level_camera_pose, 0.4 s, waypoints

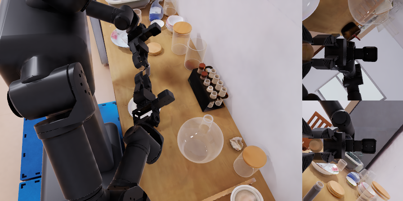R -37 732 642, -10 -1 99, 64 76 7, 23. L -44 733 693, 10 2 -99, -63 -77 -8, 25. Camera 935, 0 82 58, 100 0 0
R491683410490499599564576507023 L489683423510502401437423492025

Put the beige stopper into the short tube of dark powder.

R493683396490499599564576507024 L489685429509518402441421480015
